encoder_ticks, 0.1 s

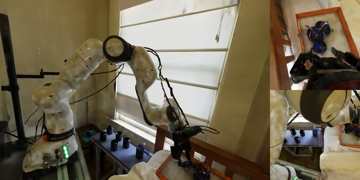R joints -24 38 -11 -111 -49 156 -75, 519 -397 68, -3 -46 -89, -100 2 2, 80. Camera -13 -613 556, 59 78 -22, 81 -58 7
1777,2480,1928,786,1489,3818,1195,80

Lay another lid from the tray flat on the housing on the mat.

1778,2503,1923,811,1477,3824,1202,75
